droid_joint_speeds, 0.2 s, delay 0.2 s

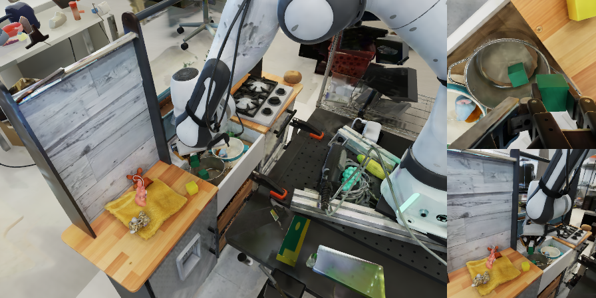R joints 21 57 -9 -104 13 162 38, 602 107 159, 4 -4 -100, 57 82 -1, 30. Camera 103 625 926, 41 -57 -71, -81 -59 0

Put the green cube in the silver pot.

[-0.07, -0.04, 0.03, -0.09, 0.03, 0.05, -0.04, 1.00]
